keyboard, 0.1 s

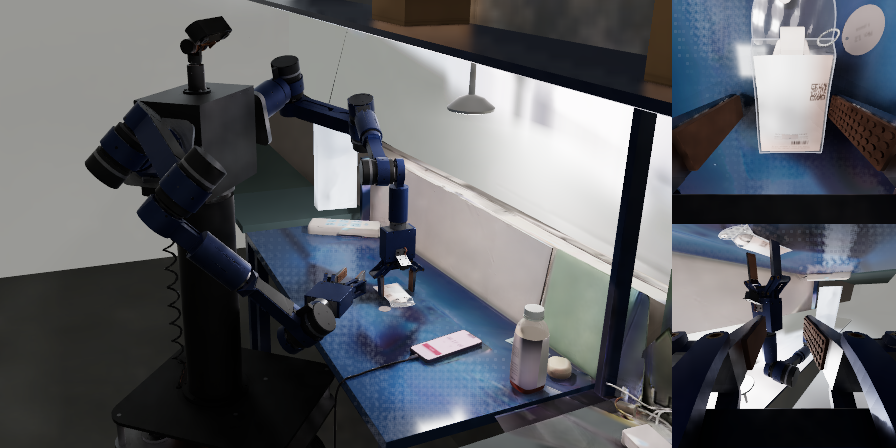R 39 715 1611, 38 0 92, -92 -1 38, 38. L 155 834 1763, 1 100 0, -94 1 -35, 75. Camera 843, 0 34 94, 100 0 0

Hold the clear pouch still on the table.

R> z2 L> a2 x1
